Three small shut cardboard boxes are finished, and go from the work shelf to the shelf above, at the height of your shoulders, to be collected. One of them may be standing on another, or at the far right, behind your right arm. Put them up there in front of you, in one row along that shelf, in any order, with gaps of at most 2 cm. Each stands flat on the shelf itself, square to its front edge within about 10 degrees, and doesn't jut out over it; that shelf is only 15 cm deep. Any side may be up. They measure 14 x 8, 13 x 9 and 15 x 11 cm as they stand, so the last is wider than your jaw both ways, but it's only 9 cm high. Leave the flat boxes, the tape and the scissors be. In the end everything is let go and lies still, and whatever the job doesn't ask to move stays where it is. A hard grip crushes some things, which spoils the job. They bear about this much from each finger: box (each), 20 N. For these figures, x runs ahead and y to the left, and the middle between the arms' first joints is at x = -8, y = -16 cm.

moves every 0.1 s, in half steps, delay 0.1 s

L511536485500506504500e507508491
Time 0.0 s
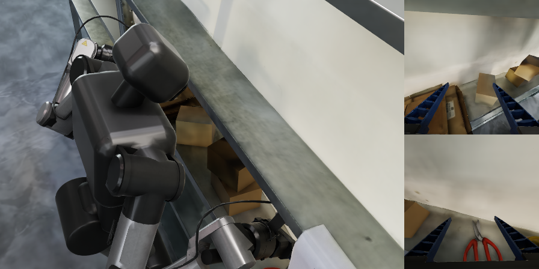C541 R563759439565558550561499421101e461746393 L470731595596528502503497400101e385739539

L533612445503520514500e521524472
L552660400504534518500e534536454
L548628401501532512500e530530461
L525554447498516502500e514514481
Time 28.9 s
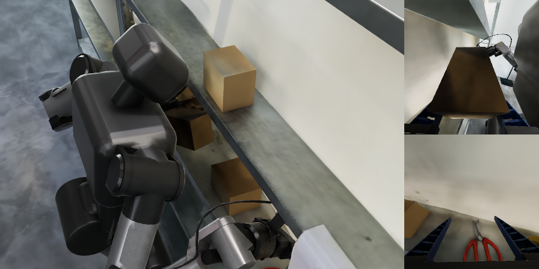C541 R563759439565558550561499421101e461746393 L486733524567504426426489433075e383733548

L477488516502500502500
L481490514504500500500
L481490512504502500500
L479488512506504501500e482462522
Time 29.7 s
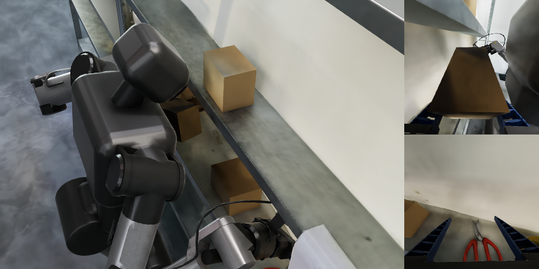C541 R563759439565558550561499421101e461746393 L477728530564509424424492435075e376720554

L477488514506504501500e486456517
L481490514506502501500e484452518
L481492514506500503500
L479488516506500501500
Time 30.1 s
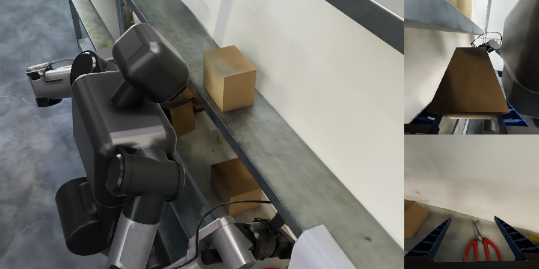C541 R563759439565558550561499421101e461746393 L473726532562513423423495437075e374715556

L477488516506502499500
L479488516508502499500e487454509
L479486516508500501500e485444510
L479488516506500503500
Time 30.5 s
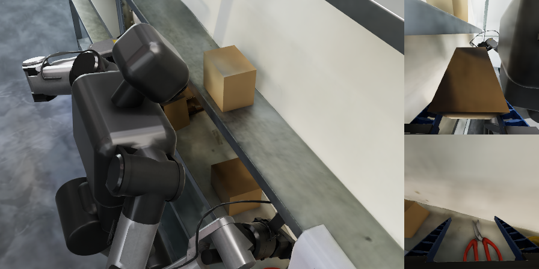C541 R563759439565558550561499421101e461746393 L469723535561516423422498438075e372709556

L479488516506502501500
L483490514506500499500
L468472537512490497500e477448474
L450454561518480494500e467436451
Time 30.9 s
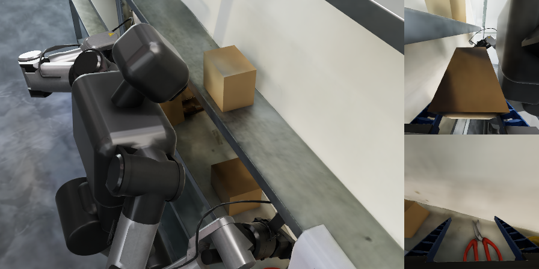C541 R563759439565558550561499421101e461746393 L464720538562520424422502437075e369703554

L450458565520472498500
L460460558520466496500
L463462552518464498500
L461462550516464500500e482448419
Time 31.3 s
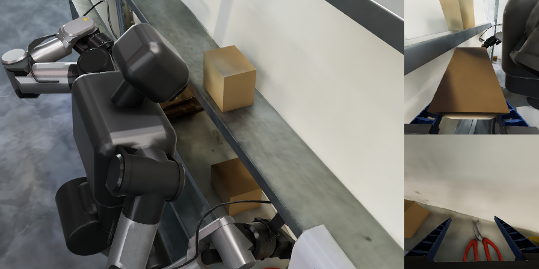C541 R563759439565558550561499421101e461746393 L455712550576527441436513424075e364695541

L460462546512464501500e488440419
L458464544509460505500
L458456540509460505500
L460450538510462503500
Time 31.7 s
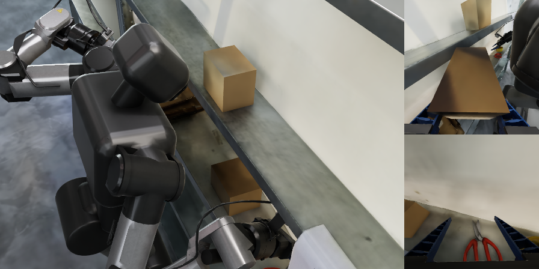C541 R563759439565558550561499421101e461746393 L447704559588532465458519411075e362686525

L465430534508464501500
L469412531506466499500e516444440
L490400525506478495500e513442473
L508394519503490494500
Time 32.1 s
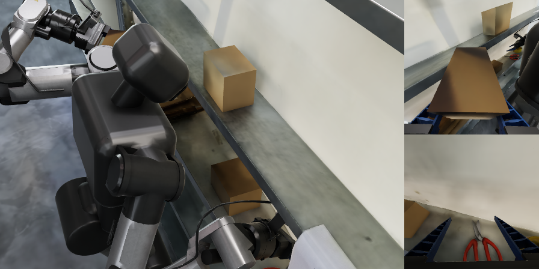C541 R563759439565558550561499421101e461746393 L441688565594532488480523405075e363678514

L527394511501504492500
L539398506499512492500
L526442503500508496500
L510484503
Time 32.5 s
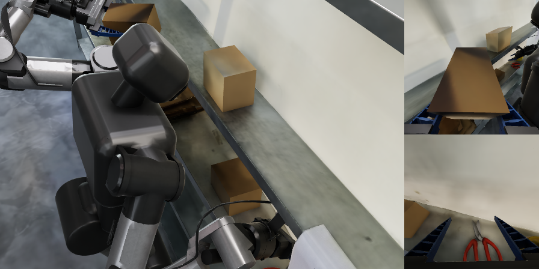C541 R563759439565558550561499421101e461746393 L446668567595527486479525405075e364669518

hold
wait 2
L504500502e501498506
L510500503498506502500e500496520
L520502504496512502500e498494542
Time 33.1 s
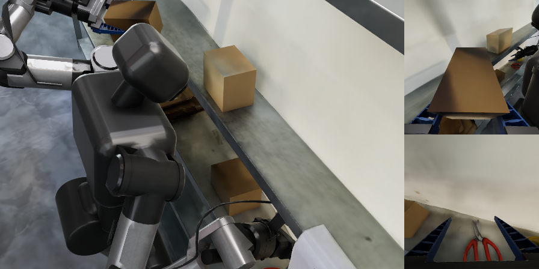C541 R563759439565558550561499421101e461746393 L447667568595527485478524406075e365668521

L529502505496518504500e500492558
L539502506496522504500e505492576
L549504505494526505500e511490589
L559506502493528507500e520490601
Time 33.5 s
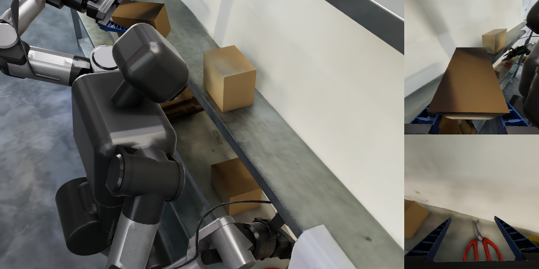C541 R563759439565558550561499421101e461746393 L453668569591530472465520409075e366666533

L566506497493532509500e531490607
L573504491495534507500e543490612
L579504482495536507500e555492611
L582504474495536509500e567492610
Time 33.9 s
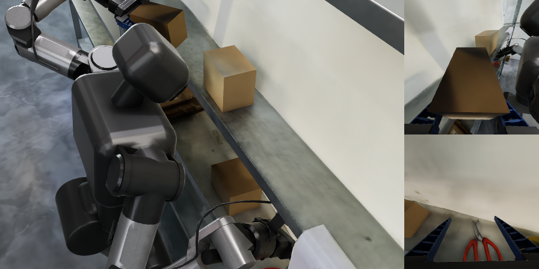C541 R563759439565558550561499421101e461746393 L467670568580533450444513418075e373664555

L583504466497536508500e578494603
L580504458497536506500e585496592
L575504450497536506500e592496581
L571506447499534506500e595496569
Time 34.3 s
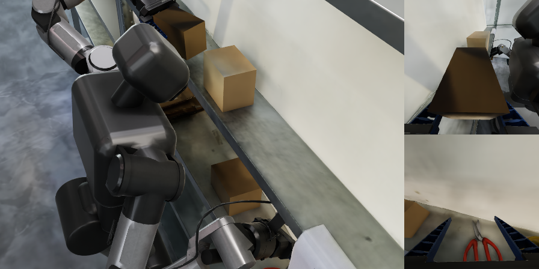C541 R563759439565558550561499421101e461746393 L484671560563536431424506435075e389662575

L565504443499532506500e594496557
L555504444499528506500e587498544
L545502449500524504500e578498533
L536502456500518502500e564498522
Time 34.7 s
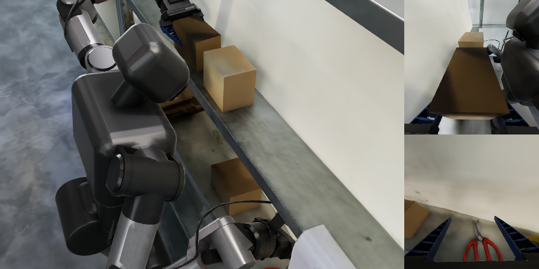C541 R563759439565558550561499421101e461746393 L496673549544538419412502453075e406662586

L527502467498514502500e548500513
L516502480498508502500e531500509
L507500493e512500503
hold
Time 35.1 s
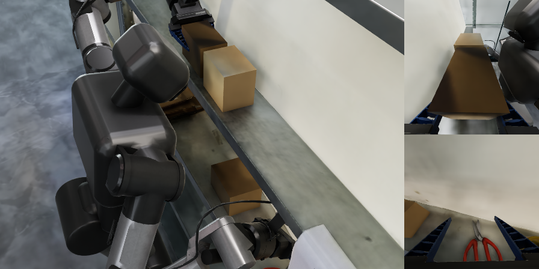C541 R563759439565558550561499421101e461746393 L500673543537538415408500460075e415662589

hold
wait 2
L502502498
L502504496
L501506494
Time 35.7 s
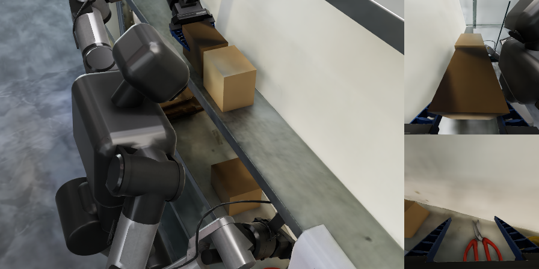C541 R563759439565558550561499421101e461746393 L501673543537538415408500460075e415662589

L502508496
L500508496
L500508498
L500508498
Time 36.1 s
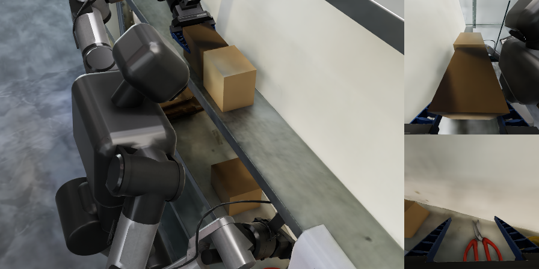C541 R563759439565558550561499421101e461746393 L501675542537538415408500460075e415662589

L500508498
L500508498
L500508500
L500508500
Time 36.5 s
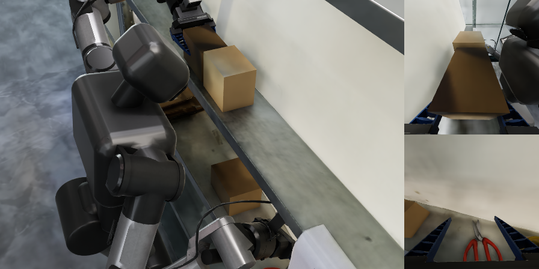C541 R563759439565558550561499421101e461746393 L501676542537538415408500461076e415662589

L500510502
L498506500
L498506500
L498508500
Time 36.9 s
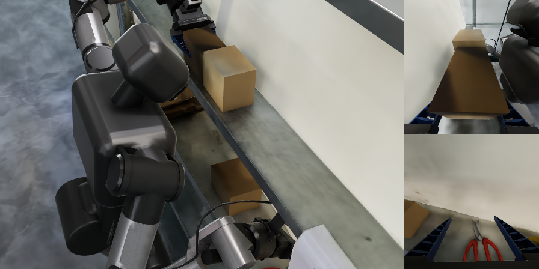C541 R563759439565558550561499421101e461746393 L501677542537538415408500460076e415662589

L500510502
L500500500
hold
hold
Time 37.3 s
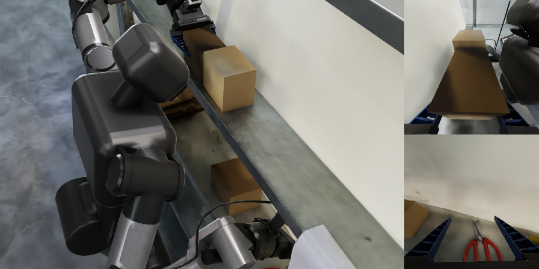C541 R563759439565558550561499421101e461746393 L501677542537537415408500460075e414662589

hold
hold
L500502500500500498526
L500502500500500498526
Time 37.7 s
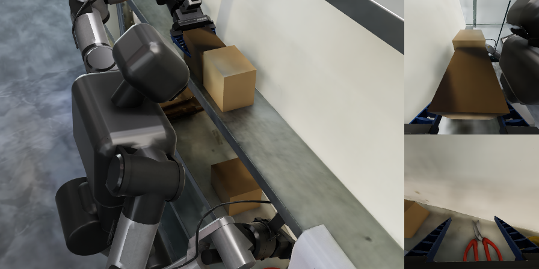C541 R563759439565558550561499421101e461746393 L501678542537538415408500460079e414662589

L500500500500500500517
hold
hold
hold
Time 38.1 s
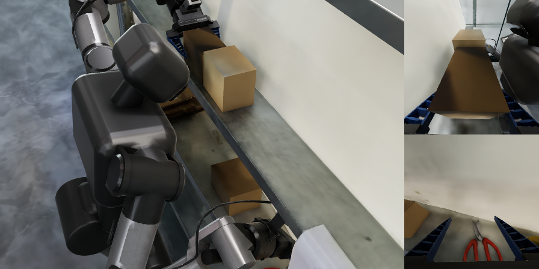C541 R563759439565558550561499421101e461746393 L501678542537538415408500460100e415662589

hold
L500480500
L500460500
L498422498494496497500
L496396496489492493500
L498432498493496493500
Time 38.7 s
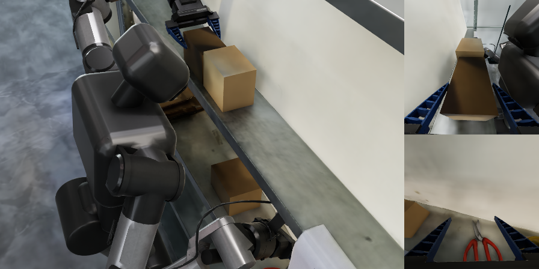C541 R563759439565558550561499421101e461746393 L501667542539535415409499458100e415661589

L498478500
hold
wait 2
L496496502500498500500e494500499
L483490510500492500500e471502493
